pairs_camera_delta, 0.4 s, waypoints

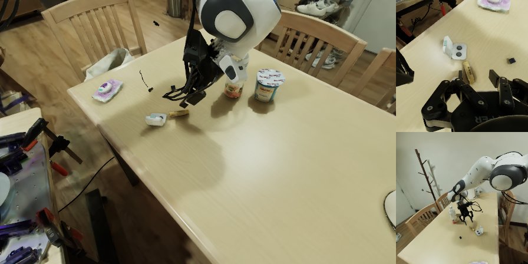R -44 -108 661, -60 50 62, 2 -77 64, 60. Camera 516, 0 -63 -78

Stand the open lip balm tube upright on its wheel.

position x=+11 y=+12 z=+5 rotation rx=+1.5 ry=-4.6 rz=+7.6 grip=-1
